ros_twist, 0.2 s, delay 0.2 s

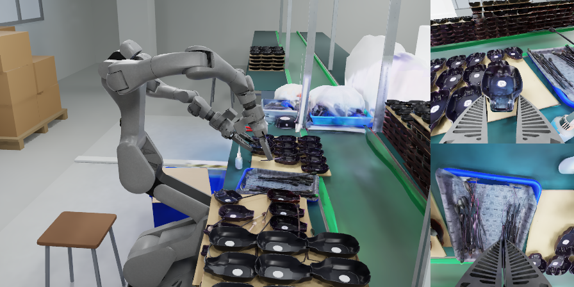R 587 1 126, 38 -1 -92, 3 100 0, 3. L 503 258 82, 82 -14 -55, -21 -97 -8, 63. Camera 530 -1767 829, -10 93 -34, 99 10 0

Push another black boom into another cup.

right_twist: {linear: {x: 0.028, y: 0.107, z: 0.091}, angular: {x: 0.00, y: -0.14, z: 0.48}}
right_gripper: {position: 0.000}
left_twist: {linear: {x: -0.012, y: -0.003, z: 0.015}, angular: {x: 0.17, y: -0.17, z: -0.30}}
left_gripper: {position: 0.023}
